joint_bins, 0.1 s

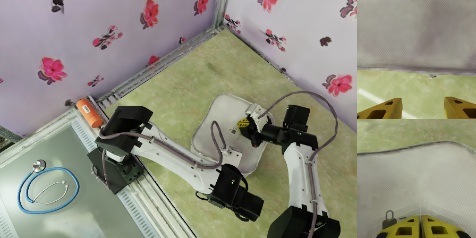R joints 33 142 121 -43 -52 -56, 391 111 101, -21 81 -55, 97 24 -3, 0. L joints -66 106 81 -63 -30 -93, 224 31 114, 45 21 -87, 47 -88 4, 36. Camera 30 2 837, 25 32 -91, 78 -62 0

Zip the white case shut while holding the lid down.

128 128 128 128 128 128 0 128 128 128 128 128 128 98
